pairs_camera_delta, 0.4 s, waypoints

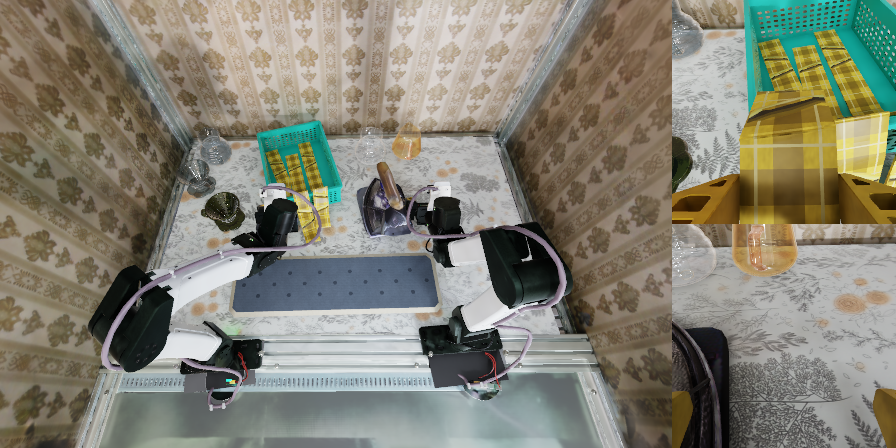R 276 -70 934, 2 -58 81, 100 -1 -3, 93. L -157 -47 853, -11 -52 85, 99 -8 7, 44. Camera 852, -3 -50 -87

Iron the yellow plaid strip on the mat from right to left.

R: position x=+0 y=+0 z=+0 | L: position x=-5 y=-55 z=-99 rotation rx=+10.6 ry=-0.4 rz=-2.5 grip=-44
